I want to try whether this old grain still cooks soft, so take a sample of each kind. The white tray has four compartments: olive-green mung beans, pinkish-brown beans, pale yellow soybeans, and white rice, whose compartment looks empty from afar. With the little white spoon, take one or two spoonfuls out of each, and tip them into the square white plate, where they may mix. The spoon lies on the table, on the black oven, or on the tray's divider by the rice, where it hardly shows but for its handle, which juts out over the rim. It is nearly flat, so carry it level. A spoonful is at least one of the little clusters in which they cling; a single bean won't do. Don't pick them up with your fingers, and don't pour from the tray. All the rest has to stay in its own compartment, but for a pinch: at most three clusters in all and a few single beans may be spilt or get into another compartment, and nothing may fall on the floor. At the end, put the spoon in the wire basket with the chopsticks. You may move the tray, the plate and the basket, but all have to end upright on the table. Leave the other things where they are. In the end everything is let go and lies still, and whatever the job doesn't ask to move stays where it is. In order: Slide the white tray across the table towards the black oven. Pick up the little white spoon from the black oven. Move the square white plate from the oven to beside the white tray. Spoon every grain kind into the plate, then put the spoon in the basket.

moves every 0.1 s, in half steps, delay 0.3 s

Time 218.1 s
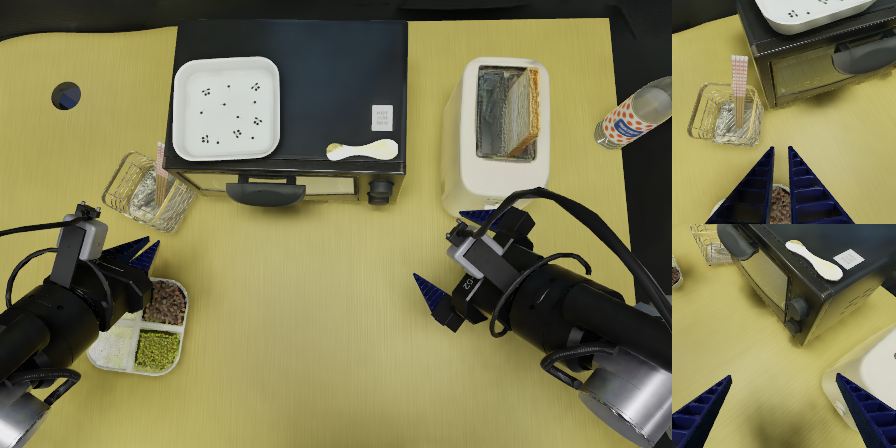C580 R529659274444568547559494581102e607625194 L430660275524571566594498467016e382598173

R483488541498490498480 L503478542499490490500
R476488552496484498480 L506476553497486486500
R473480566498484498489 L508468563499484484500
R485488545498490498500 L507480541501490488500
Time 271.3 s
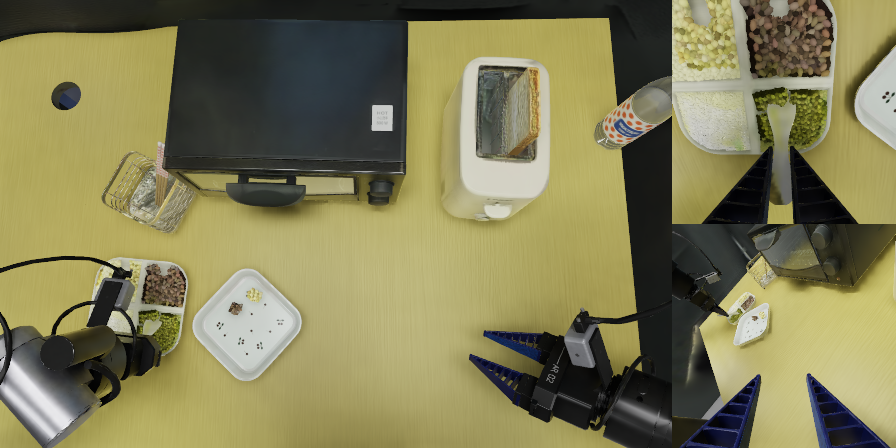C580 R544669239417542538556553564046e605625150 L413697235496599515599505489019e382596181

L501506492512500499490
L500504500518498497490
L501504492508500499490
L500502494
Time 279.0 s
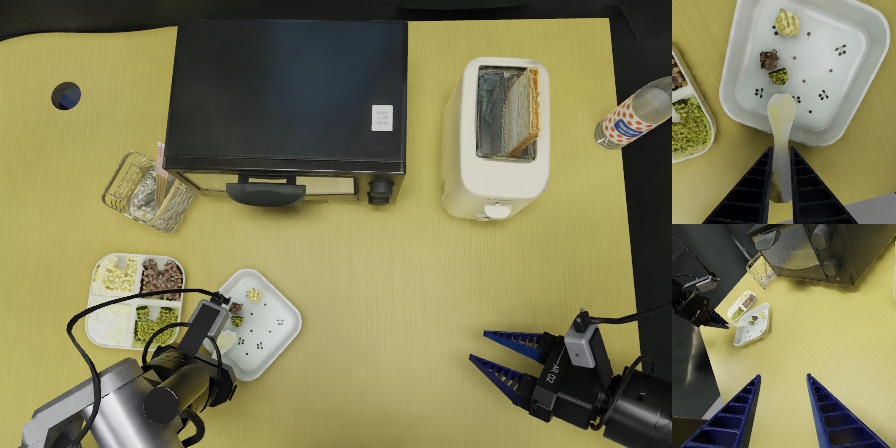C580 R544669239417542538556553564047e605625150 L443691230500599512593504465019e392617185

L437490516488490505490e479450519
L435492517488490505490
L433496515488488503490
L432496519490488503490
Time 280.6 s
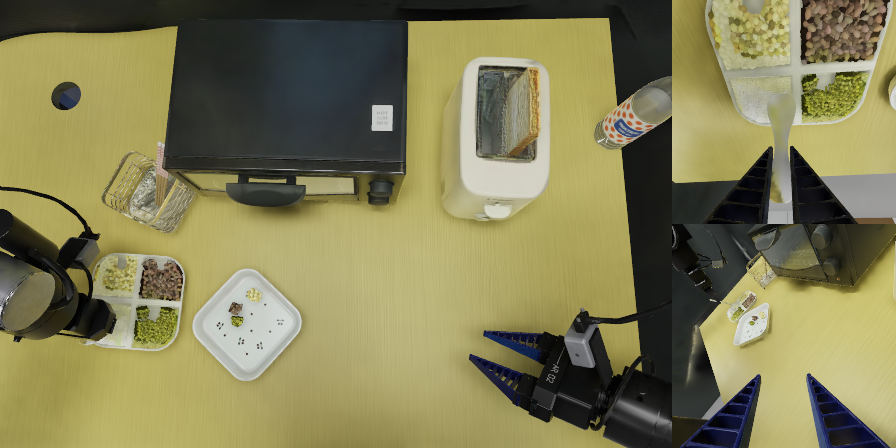C580 R544669239417542538556553564047e605625150 L399687240494598482599504488019e387601196

L492504501498498500490
L492504501
L492504501
L490504501
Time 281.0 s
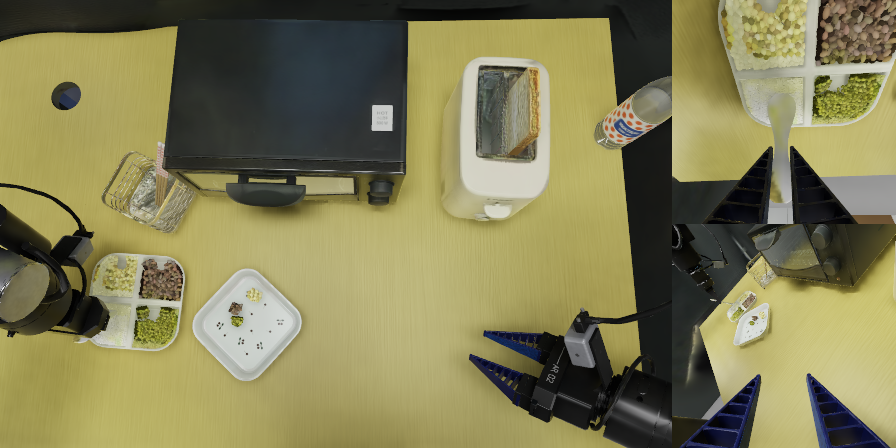C580 R544669239417542538556553564047e605625150 L396687241493598480599505489019e387600198

L494502502498498500490
Le500490506
Le498488504
L496500500
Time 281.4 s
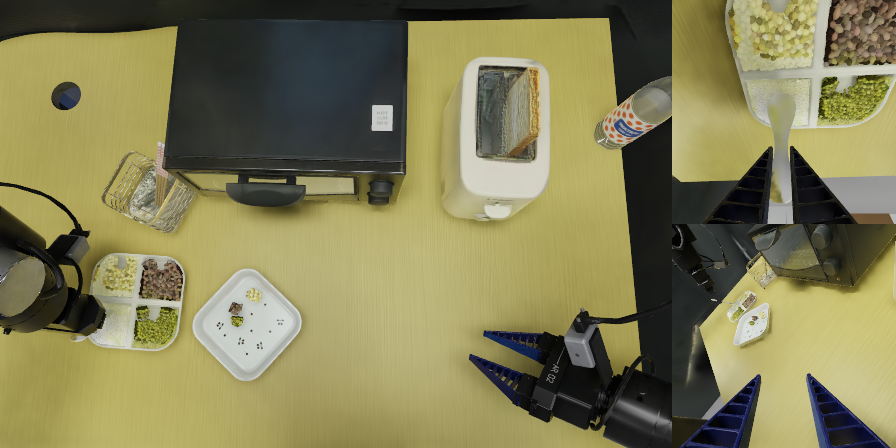C580 R544669239417542538556553564047e605625150 L394688241494598479599504490019e388600199

hold
hold
hold
hold
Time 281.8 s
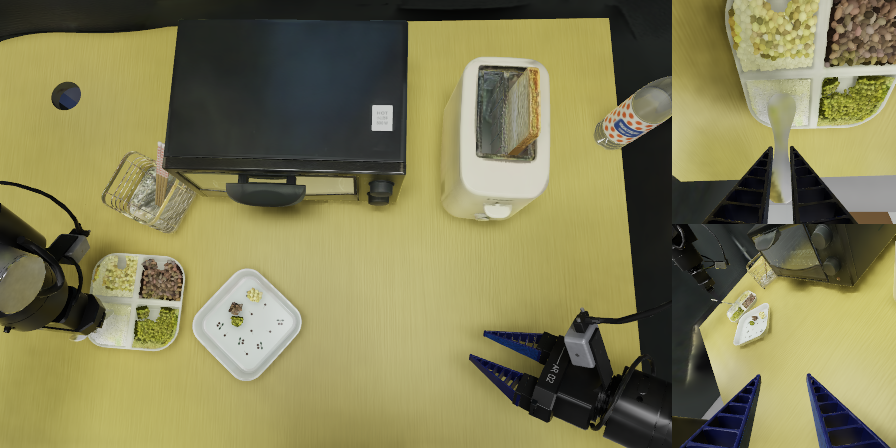C580 R544669239417542538556553564047e605625150 L394688241494597479599504490019e388599199

L504500494
L511498489
L509508491
L504516496
L502512498
L500512498
L500514498
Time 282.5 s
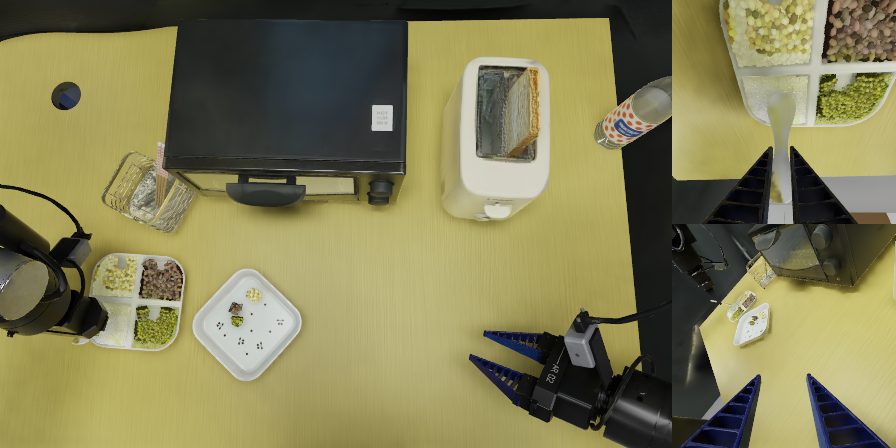C580 R544669239417542538556553564047e605625150 L396689240494598479599505490019e388599199

L502514496
L500508498
L500508498
L500510498
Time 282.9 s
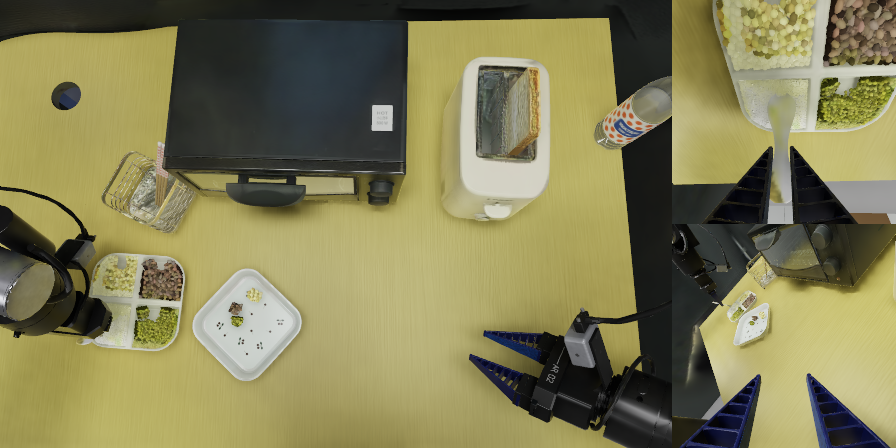C580 R544669239417542538556553564047e605625150 L396691239494597479599504490019e388600199

L500512496
L500512496
L502508498
L502504498
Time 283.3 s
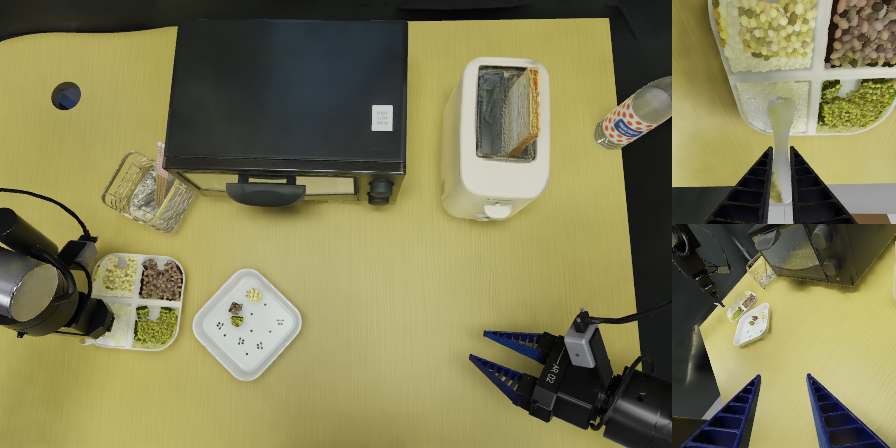C580 R544669239417542538556553564047e605625150 L395693239494598479599504490019e388601199

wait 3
L502504498512500499490
L502506498524500498490
L504508496526502498490
L506508496526502498490
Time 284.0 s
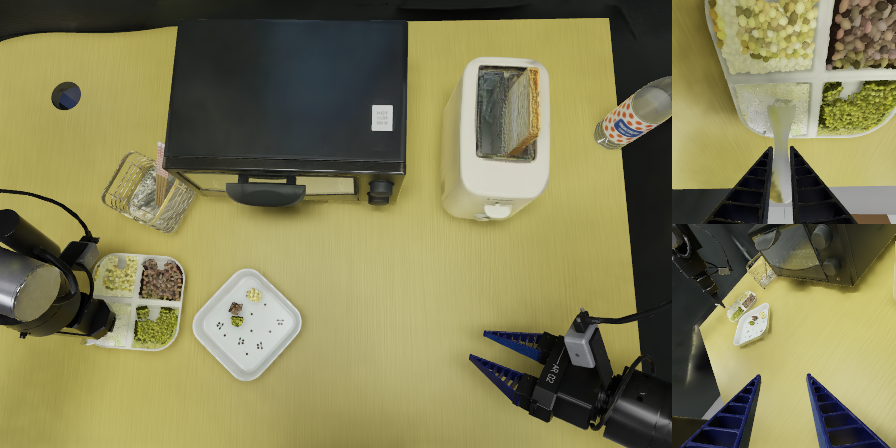C580 R544669239417542538556553564047e605625150 L395694239494598482599505491019e387600196

L506508496528500498490
L503508492526500498490
L503504490518502499490
L503504492516502499490
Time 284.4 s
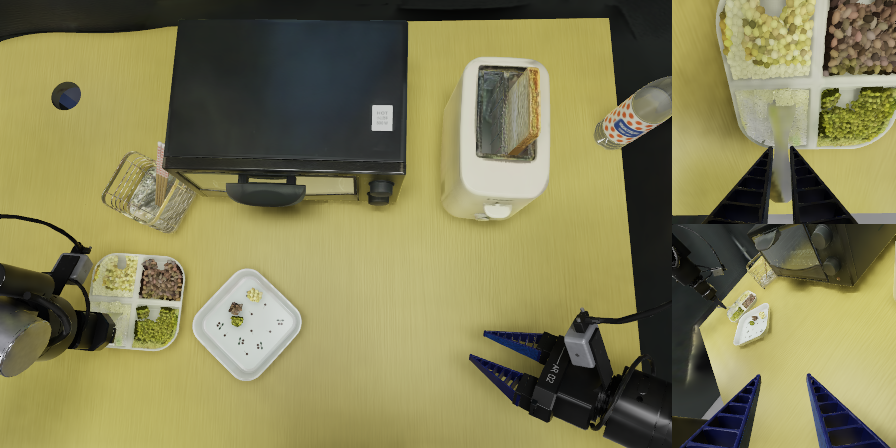C580 R544669239417542538556553564047e605625150 L396696239495600500600505492019e383595188

L502506496520502497490
L502504494514500499490
L502504494514500499490
L504504500518500497490
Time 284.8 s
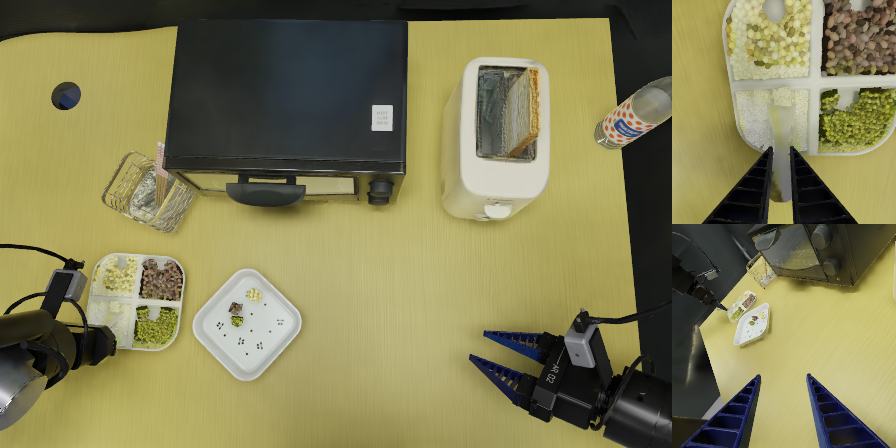C580 R544669239417542538556553564047e605625150 L396698239496598518600506492019e381589180

L502504494510500499490
L502500496
L504498500
hold
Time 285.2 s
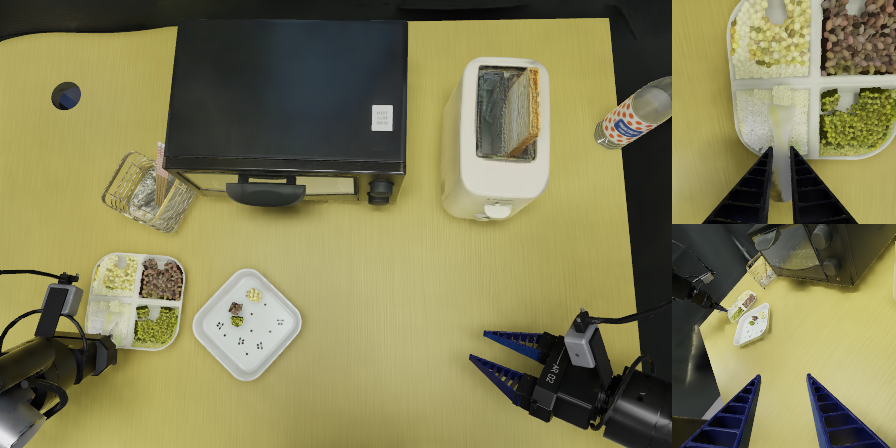C580 R544669239417542538556553564047e605625150 L396699238496596527600506493019e380586176

hold
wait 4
L500504500512500499490
L500508500524502498490
L499514492528502498490
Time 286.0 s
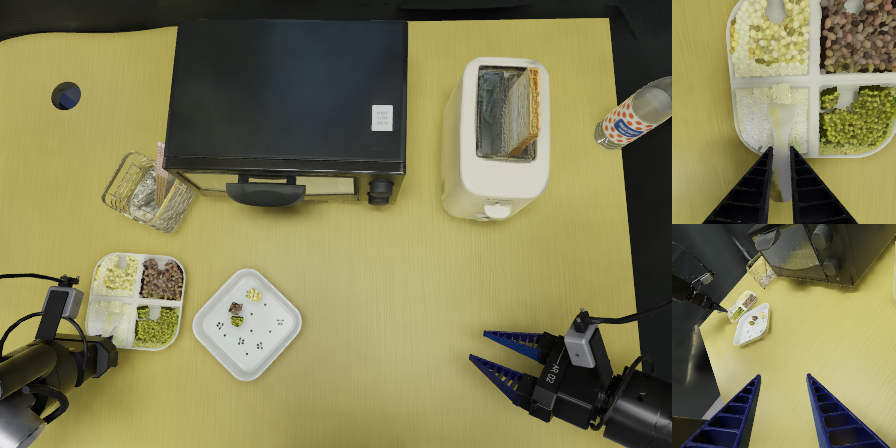C580 R544669239417542538556553564047e605625150 L396698238496596528600506493019e380586175

L501514492530500496490
L501514492530498496490
L496512496530498498490
L494510498526498498490
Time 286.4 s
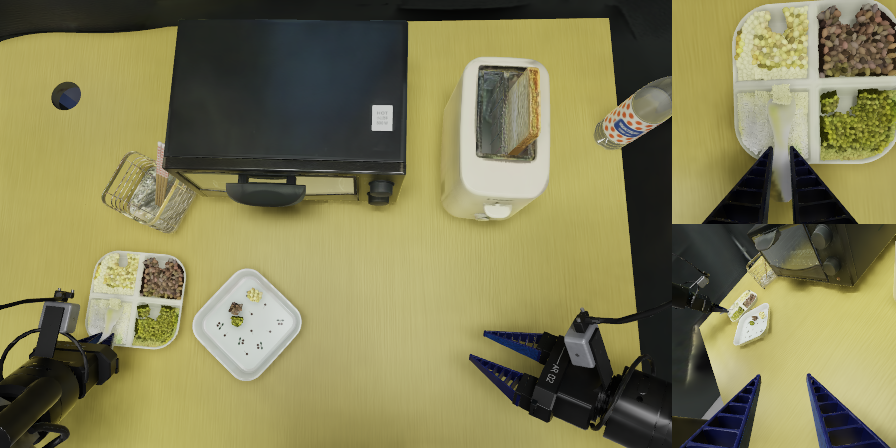C580 R544669239417542538556553564047e605625150 L396700239499588548600506492019e382590164

L494508500522498500490
L494506502520498499490
L494504502518498499490
L494504500520498499490
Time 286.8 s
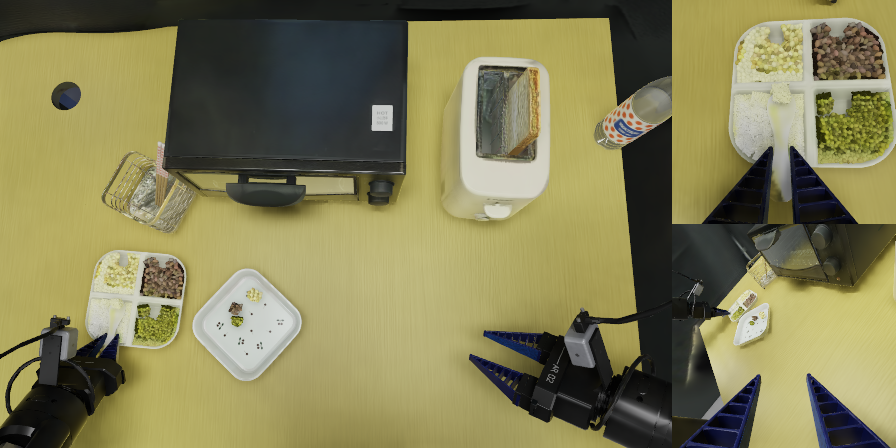C580 R544669239417542538556553564047e605625150 L397702239500576565600506494019e388600149

L494504496522498500490
L493502487520498499490
L491496483520498499490
L491486485514498501490
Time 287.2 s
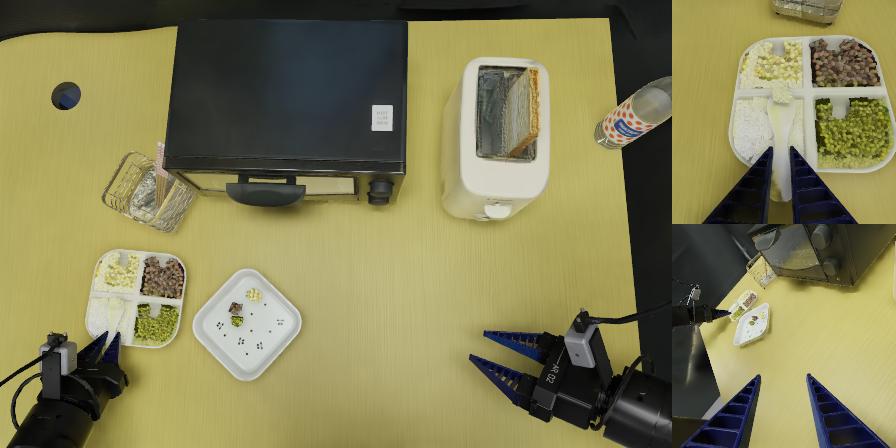C580 R544669239417542538556553564047e605625150 L397702240500567575600505495018e395607140

L493478485506498500490
L498482494
L500496498
hold
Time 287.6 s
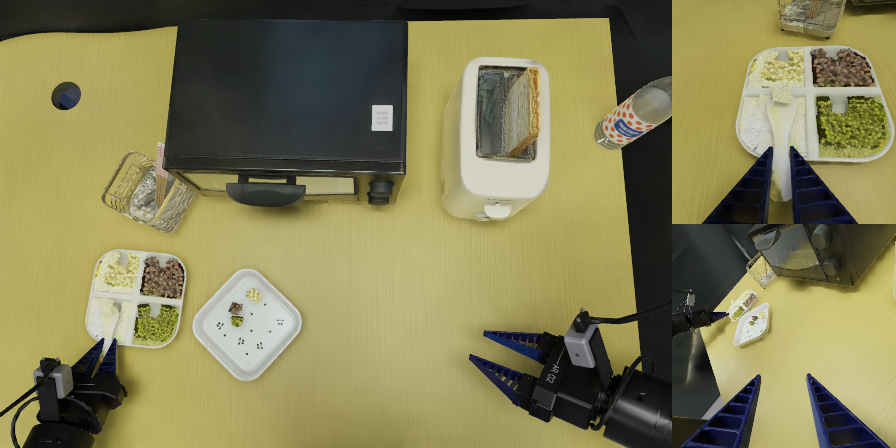C580 R544669239417542538556553564047e605625150 L396700237500557582600505496018e403612132

hold
L504500500
L510500499
L522500498500504500490
L528502494500506500490
L539502493498508500490
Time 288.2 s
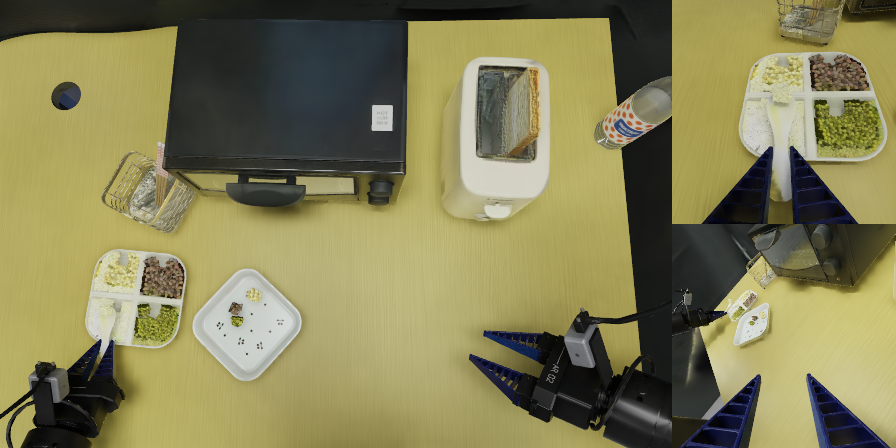C580 R544669239417542538556553564047e605625150 L397698237500556583600505496018e404611131

L549502493498508500490
L557502494498510502490
L563502492498510500490
L567500491498510500490
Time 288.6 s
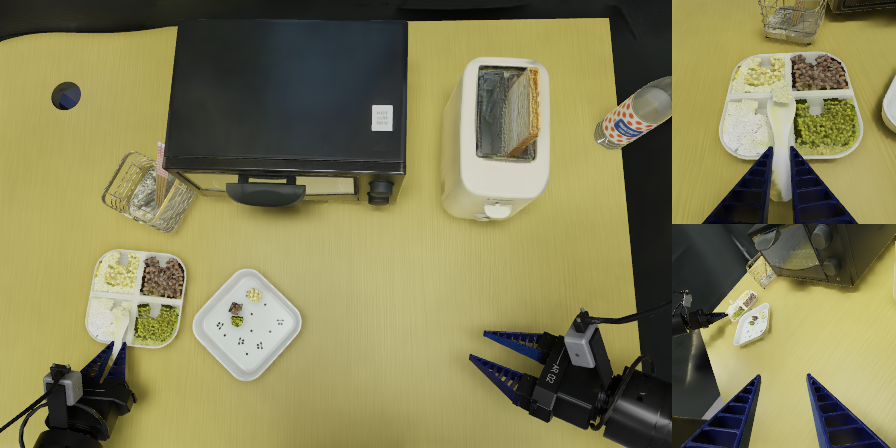C580 R544669239417542538556553564047e605625150 L403698236504557582600505492018e405611130

L567500491498510500490
L567500493498510500490
L565502493496512502490
L565502493496512500490
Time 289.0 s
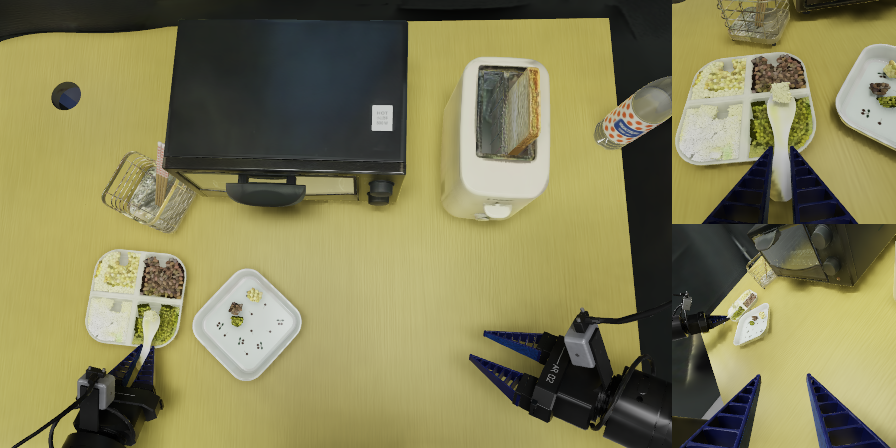C580 R544669239417542538556553564047e605625150 L416698234509558581599506484018e407611129

L567500495498512500490
L567500495498510500490
L567498495498510500490
L558498496500510500490
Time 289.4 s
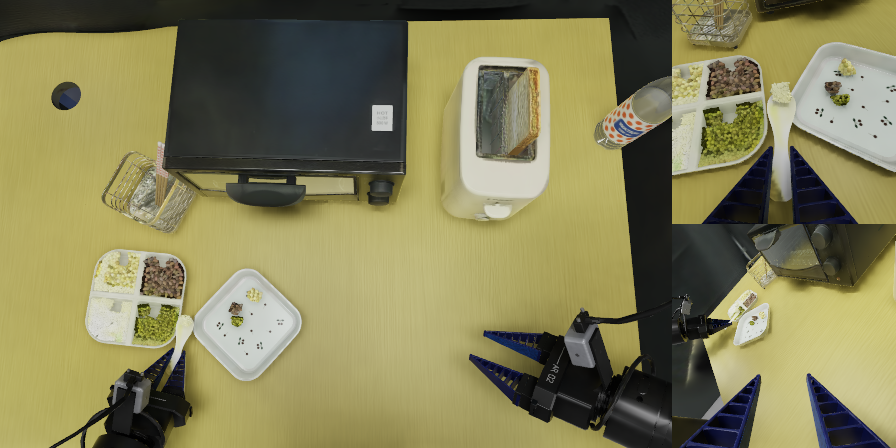C580 R544669239417542538556553564047e605625150 L431698233516560578597506475018e408612128

L554500496500508500490
L544502497498506500490
L536498499498506500490
L520498499494504504490
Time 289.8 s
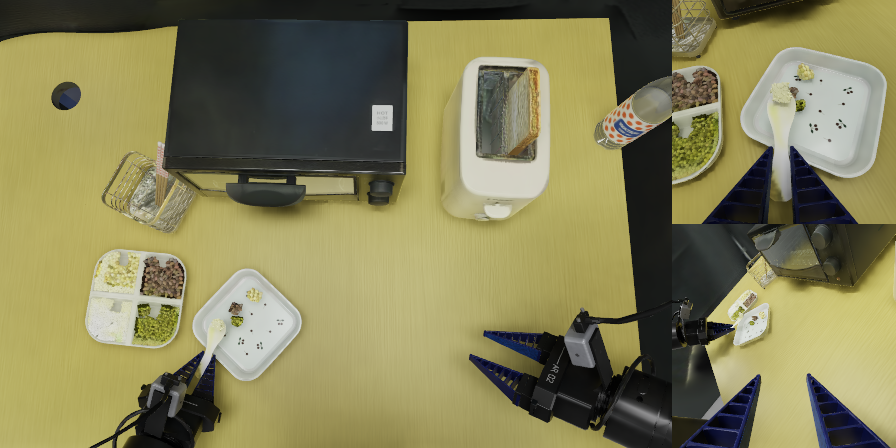C580 R544669239417542538556553564047e605625150 L443698231521561577595506469018e410614128

L508498499490502505490
L506494500481502507490
L506494500473502510490
L510488507471502512490
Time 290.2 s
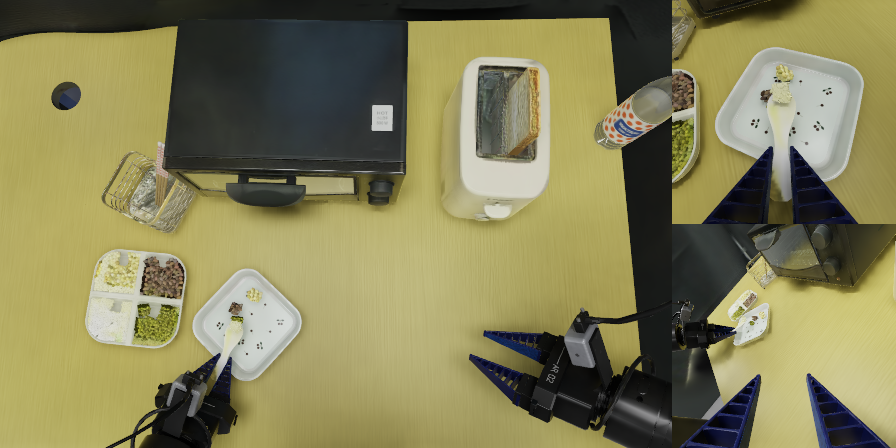C580 R544669239417542538556553564047e605625150 L448698231522565573594506466018e408616131

L512488507469504512490
L511486509469504512490
L507486511471502514490
L507484513471502514490
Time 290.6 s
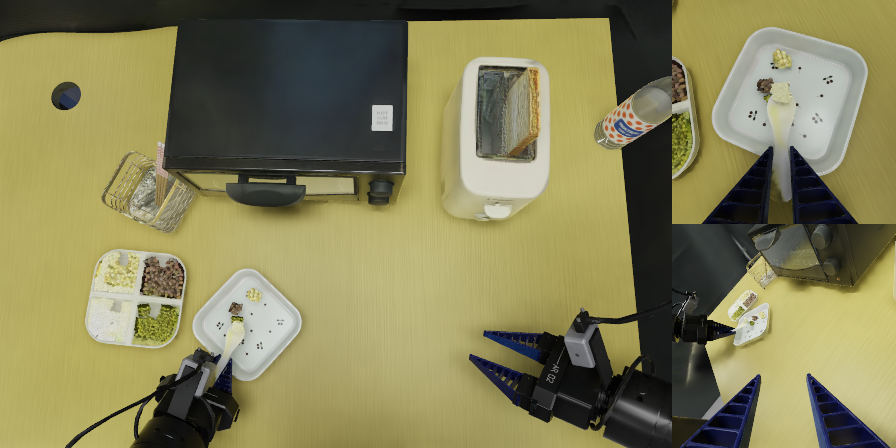C580 R544669239417542538556553564047e605625150 L448698230517580558594506465018e402618141

L509486515469502512490
L507486519471502512490
L503488516471502514490
L503492514477500510490
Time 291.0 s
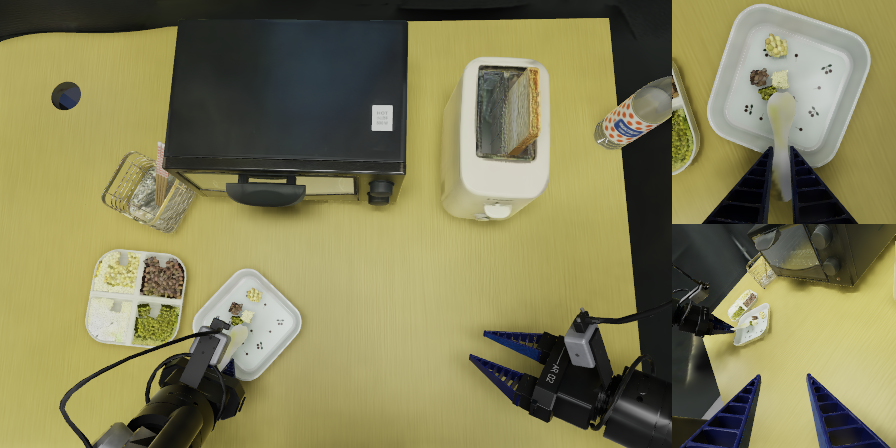C580 R544669239417542538556553564047e605625150 L449696231509593537593506463018e400626160

L503494514483500507490e505496577
L500500506490500503490e488482551
L494500506
L498488502
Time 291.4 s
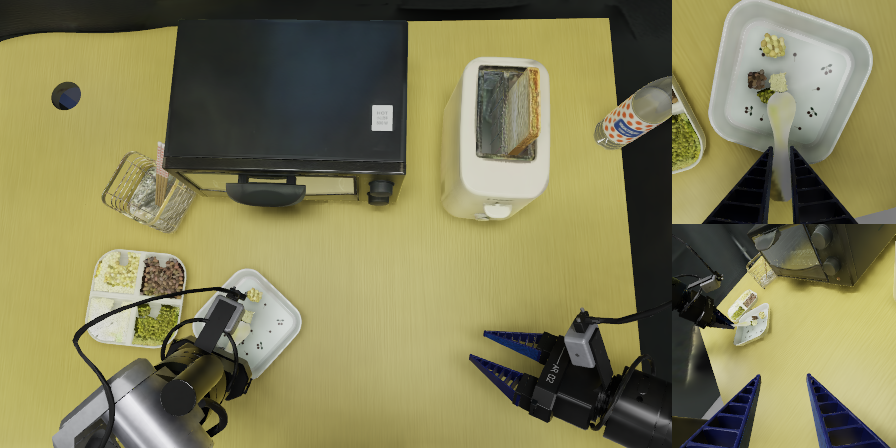C580 R544669239417542538556553564047e605625150 L450694233502598518592505461018e403631179

L498474504e482474529
L484454523502498504490e473458548
L473440538502498506490
L466448550502498506490
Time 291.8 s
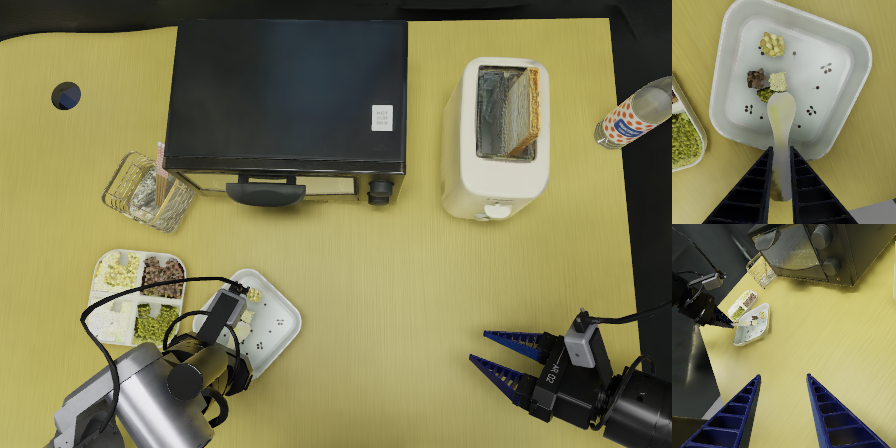C580 R544669239417542538556553564047e605625150 L450691233501599515592505462018e401627187

L462460555502496506490e479450545
L458466553502494506490e475442544
L458466557502496506490
L460470553502496506490
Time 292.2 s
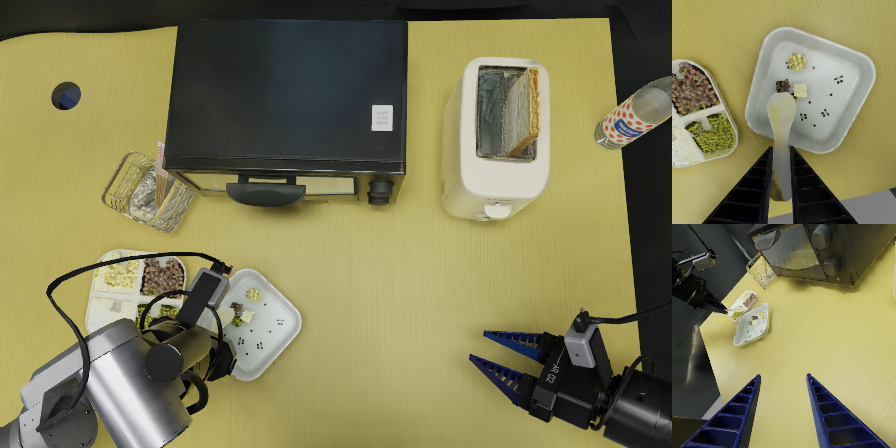C580 R544669239417542538556553564047e605625150 L445682240498599515592508462018e398621194

L458468555502494506490e490450533
L474480532e486450527
L471482536502496506490
L467478544500496506490
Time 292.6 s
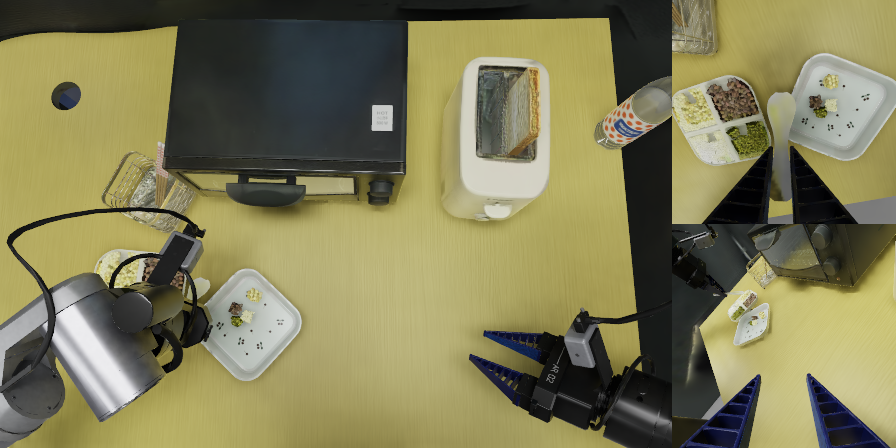C580 R544669239417542538556553564047e605625150 L436674252493599515593512465018e395611202

L458470555500496506490e498454528
L456476557502496506490e498452528
L454484559502496506490
L458490555500496504490
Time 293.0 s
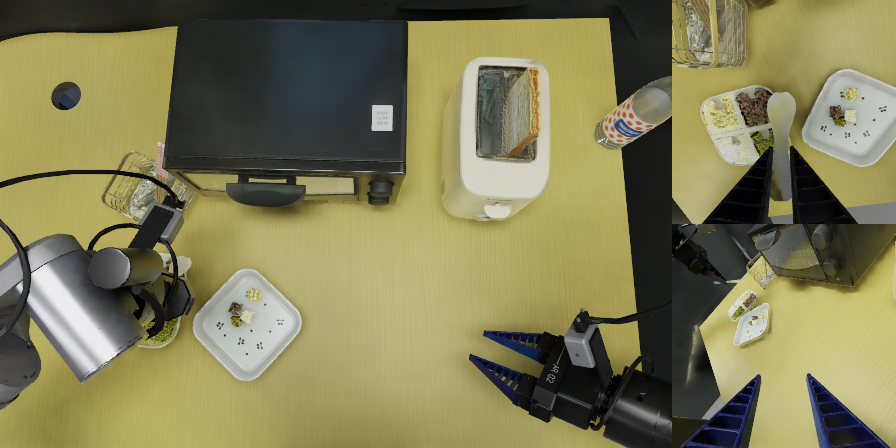C580 R544669239417542538556553564047e605625150 L431670260490598515593514467018e394604207

L458494557500494504490
L458500557e512480527
L458502557500496504490e512480527
L470500534
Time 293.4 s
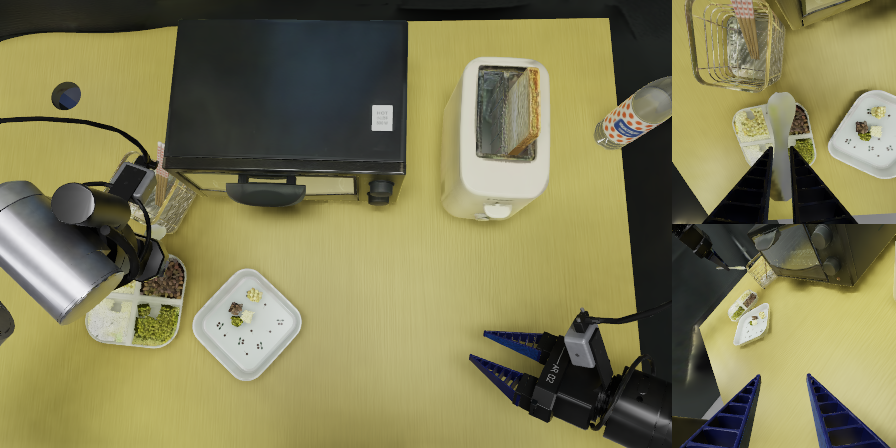C580 R544669239417542538556553564047e605625150 L422667271486598515593518469018e395598212

L478502529
L476502532
L474500532502496502490
L480500527
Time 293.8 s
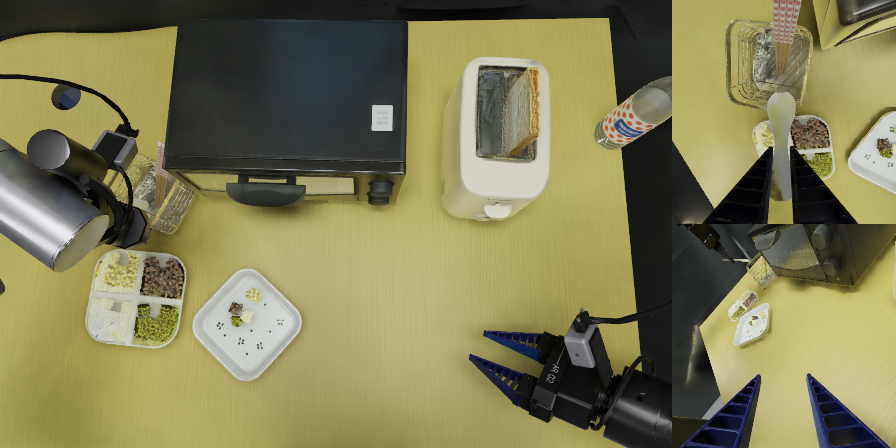C580 R544669239417542538556553564047e605625150 L415667281484598515594520471018e397596216

L484502521
L487502517
L489502513e507488511
L491500511e505488510
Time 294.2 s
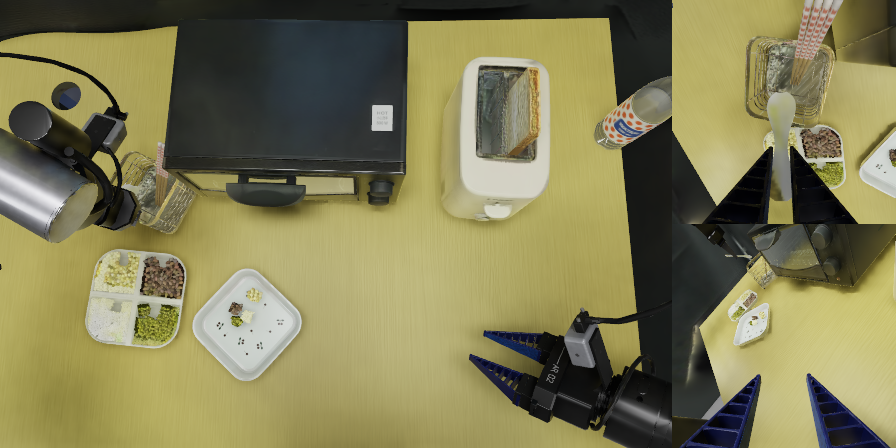C580 R544669239417542538556553564047e605625150 L411667287483597516594521472018e399596219

L489498509
L491500509500498502490
L493502510
L493500508
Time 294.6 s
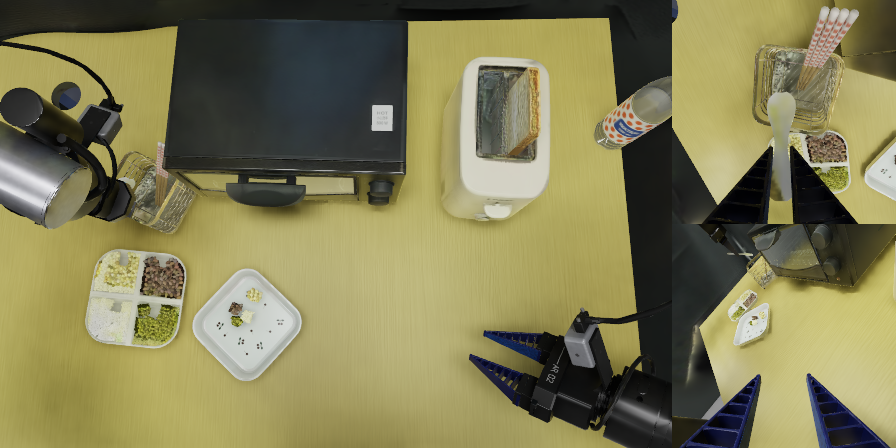C580 R544669239417542538556553564047e605625150 L409667289483597516594521472018e401595221

L493500508
L498500506
L498502502
hold
